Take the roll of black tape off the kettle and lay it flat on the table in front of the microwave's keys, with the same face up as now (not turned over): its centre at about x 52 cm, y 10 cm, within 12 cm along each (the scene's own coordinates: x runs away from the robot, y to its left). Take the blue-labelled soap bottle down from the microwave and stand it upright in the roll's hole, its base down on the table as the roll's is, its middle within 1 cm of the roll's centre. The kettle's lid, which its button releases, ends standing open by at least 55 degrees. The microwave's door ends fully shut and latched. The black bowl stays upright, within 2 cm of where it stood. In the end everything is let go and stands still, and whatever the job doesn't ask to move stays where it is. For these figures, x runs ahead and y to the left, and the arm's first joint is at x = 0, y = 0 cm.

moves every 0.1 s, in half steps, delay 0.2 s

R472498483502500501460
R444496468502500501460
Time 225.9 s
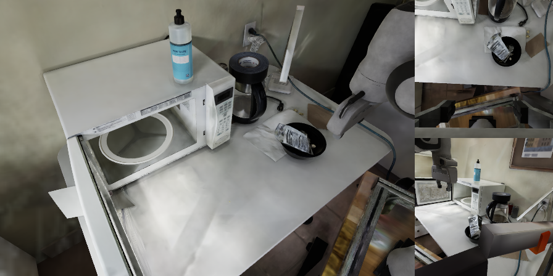C547 R593615360501600502579498561080e662529268

R396492439505502505460
R359490414506502507460
R336490401506504507476
R330492399504504505494
R329496404502504506500
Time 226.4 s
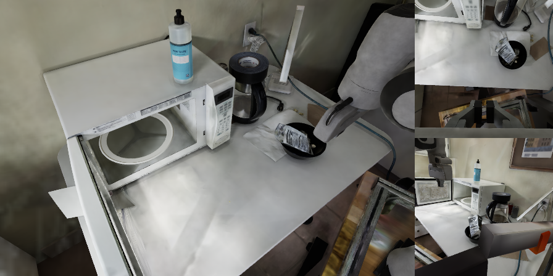C547 R580613352499600506580497560003e662529268

R326500408500504506500
R323504411500504506500
R320504410499504504500
R320504408497504505500
R319504406497504505500
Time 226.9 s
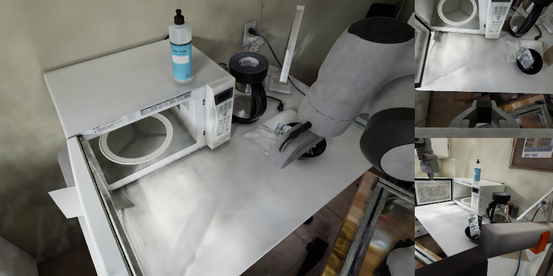C547 R551610333494599514581497559000e655526272

R320504410499504504500
R321502412503502503500
R319502414503502503500
R317502415503502503500
R316504417501504504500
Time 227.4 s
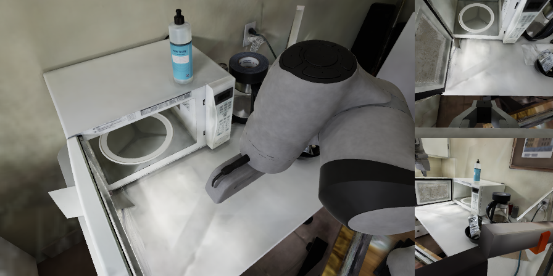C547 R521608315489598517582499558000e638524282

R317504415501504502500
R317508413498504501500
R316510409498504501500
R320518408
R324526411498504499500
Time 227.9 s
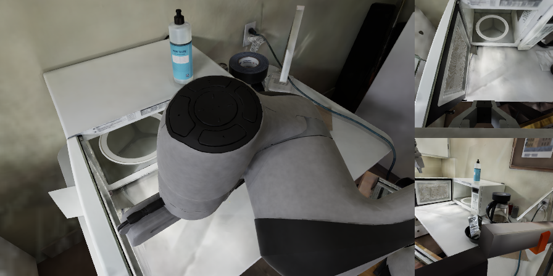C547 R491605298484596522582500557000e615528297

R332534415
R337540418499504496500
R354560428501506496500
R368576434501506498500
R409598463
